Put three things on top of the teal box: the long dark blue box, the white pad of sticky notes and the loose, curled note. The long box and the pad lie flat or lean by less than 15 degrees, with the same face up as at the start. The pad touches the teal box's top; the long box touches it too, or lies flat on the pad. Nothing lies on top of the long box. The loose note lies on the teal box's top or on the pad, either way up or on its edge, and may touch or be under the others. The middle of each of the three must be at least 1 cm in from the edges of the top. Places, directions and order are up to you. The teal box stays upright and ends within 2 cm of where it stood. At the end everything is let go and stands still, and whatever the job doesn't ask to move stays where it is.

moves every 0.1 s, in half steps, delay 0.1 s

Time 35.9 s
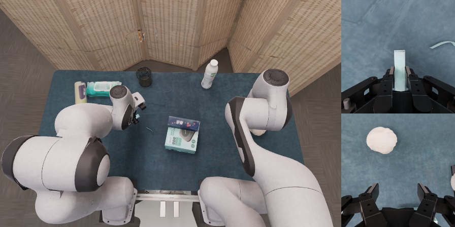C569 R587704322513599498481500402065e556617208 L448757340500600501559501420017e437611263

L498504484
L498504484
L499502490
L499500494
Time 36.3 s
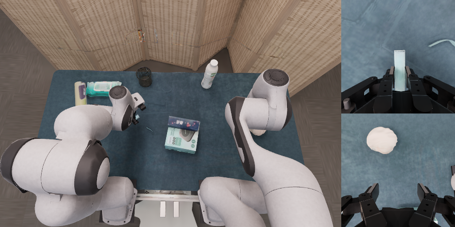C569 R587705322513599498481501402065e556617208 L448758338500600499560499420017e438610262

hold
hold
L501496503
hold
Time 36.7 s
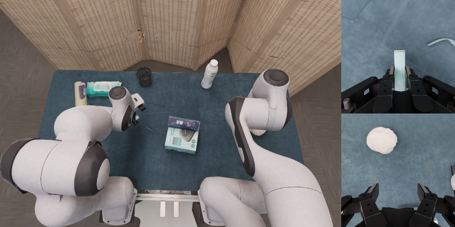C569 R587704322513599498481501402065e556617208 L448758338500600500560500420017e438610261

hold
hold
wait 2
L504474498
L509444494
